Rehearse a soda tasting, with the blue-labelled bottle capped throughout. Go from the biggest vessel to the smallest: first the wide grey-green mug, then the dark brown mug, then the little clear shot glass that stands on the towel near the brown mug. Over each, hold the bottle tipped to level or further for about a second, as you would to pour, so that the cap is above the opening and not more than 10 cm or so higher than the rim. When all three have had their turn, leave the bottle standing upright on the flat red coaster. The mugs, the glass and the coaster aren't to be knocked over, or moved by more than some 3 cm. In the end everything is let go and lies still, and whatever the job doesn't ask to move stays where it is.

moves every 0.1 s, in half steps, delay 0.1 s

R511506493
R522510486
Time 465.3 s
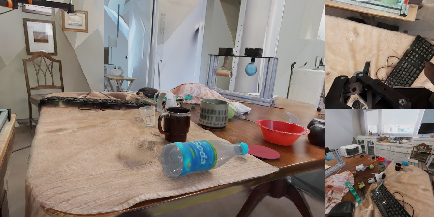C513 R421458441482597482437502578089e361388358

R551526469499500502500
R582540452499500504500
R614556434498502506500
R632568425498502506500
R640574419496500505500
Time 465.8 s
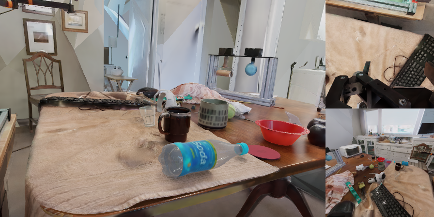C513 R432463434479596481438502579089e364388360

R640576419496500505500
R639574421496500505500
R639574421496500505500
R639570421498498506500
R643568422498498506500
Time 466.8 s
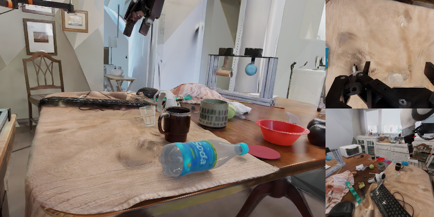C513 R479490403472594479441501581089e393387372

R650578421495498507500
R650580421494500504500
R651582419494500504500
R647584417494498506500
R646586415494498506500
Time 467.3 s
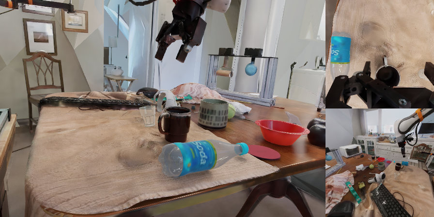C513 R505507386467592477442500582089e419397377

R640594413493500508500
R634600411492500510500
R613598418492500512500
R591596426492500512500
R563572446492500510500
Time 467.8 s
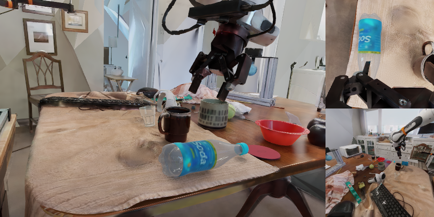C513 R526525370463589475443500582089e441414378

R543550462495500509500
R529520478495498507500
R519498488496498505500
R513488494
R509484493
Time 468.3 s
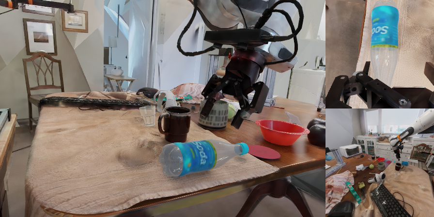C513 R532536364459587473444500583089e450427377

R505486493
R503490492
R503494492
R502498494
R501500496
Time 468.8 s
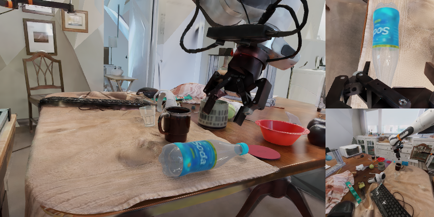C513 R533534364459587472444500583089e450427377

hold
hold
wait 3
R496510494
R494522487499500502500
R483554475497502503500
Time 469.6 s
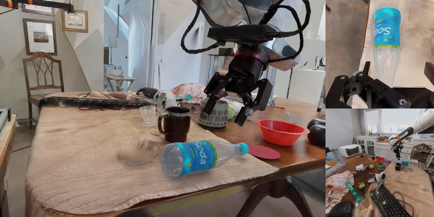C513 R533534363458586471443500582089e451429377

R474582466496502505500
R465602460496504505500
R462610457
R467592467
R472568476
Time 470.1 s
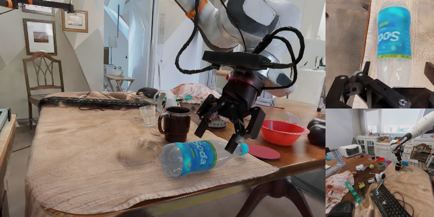C513 R527548357454583470444499583089e453433377

R481540489
R489520496502502494500
R494508500502502494500
R497504501500502494500
R497504501500502494500
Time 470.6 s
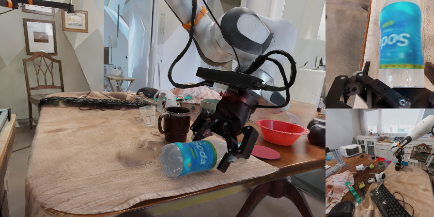C513 R525555354453583470444499583089e454435376

R497504501500502494500
R495504502502502494460
R493500502501502496460
R493494502501502498460
R495492502501502498460
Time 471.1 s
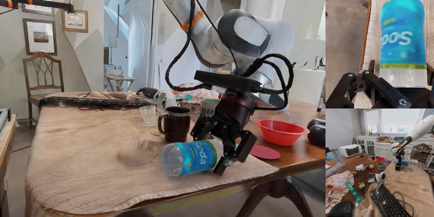C513 R525556354455584470444500583070e454434376

R497498503500502500460
R497500503500500500460
R501492503500500500460
R503482503500500500460
R502448505500496500490
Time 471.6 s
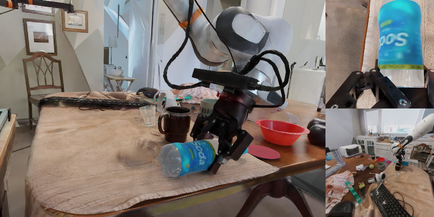C513 R524555354455584470445500583060e453432376

R501418509499494502490
R500378517499486504490
R498348525497480508490
R495344532497472508490
R494352536497470509490
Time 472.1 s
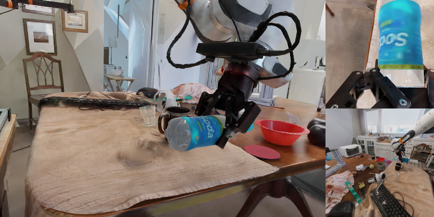C513 R527539356458584466440502580060e449425376

R490388530497474509490
R488422521499478510490
R489460509499486510490
R490484499499492510490
R491496495499494508490
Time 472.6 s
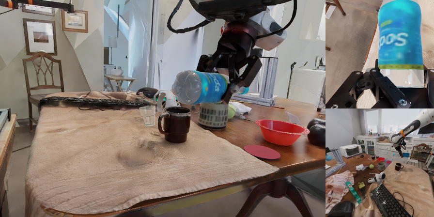C513 R527521361462584460431503572060e443416379

R493498495499496508490
R496496499502496507490
R498494499502496507490
R498494499500496506490
R502494501
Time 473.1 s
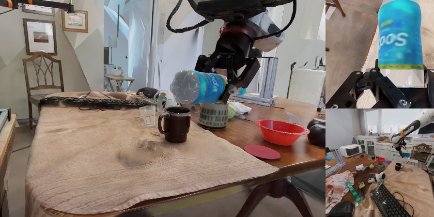C513 R525521360461583459429502571060e442416379

R506496500
R508498501
R506502500
R504504499
R504506499
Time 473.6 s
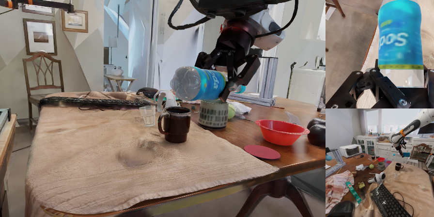C513 R525520361460582459429501570060e442416379

R503506499
R503504499
hold
hold
hold
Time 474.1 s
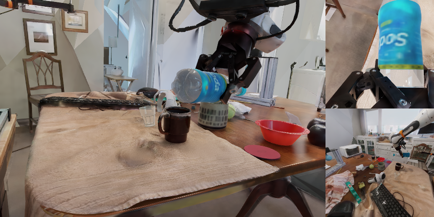C513 R526521360460582458429501570060e443417379

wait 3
R501500515500498500490
R504502527500494500490
R513504561499484502490
R520508589497476503490
R530512622494466504490
R538514642492458506490
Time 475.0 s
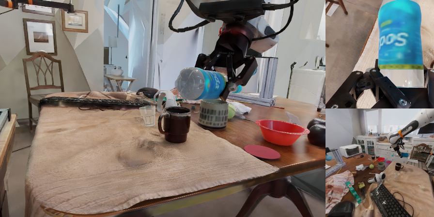C513 R527521367462582456425500566060e443418382

R543518652492454506490
R546518654492454506490
R546518636492458504490
R547516622494462504490
R542514586494472504490
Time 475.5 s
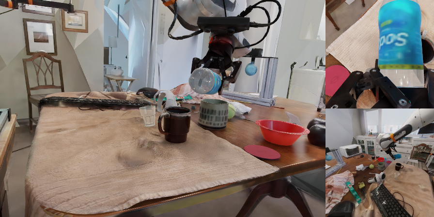C513 R532522397474578444409500542060e445427396

R537512559497480503490
R529510527497490501490
R523508508
R516504497
R512502496
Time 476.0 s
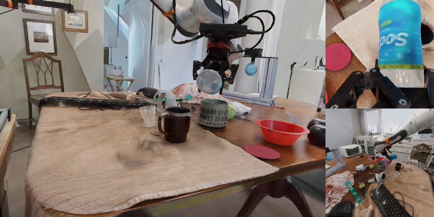C513 R536524409480576438404499529060e447437403

R510502495
R508502494
R506504496
R503504499
hold
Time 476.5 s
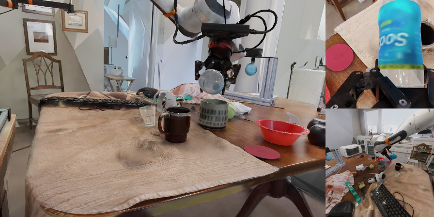C513 R538524409481576438404499529060e447438402

hold
hold
hold
R492494493
R487490483
